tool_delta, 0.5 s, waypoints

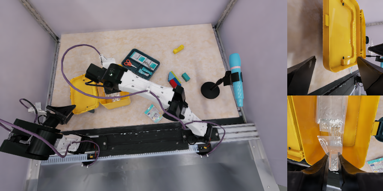R -167 684 278, -22 89 40, 96 12 24, 20. L -394 745 190, 33 29 90, 45 -89 12, 89. Camera 840, -1 94 34, 100 2 0

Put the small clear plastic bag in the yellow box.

R457506580487487494480 L500500500500500500501
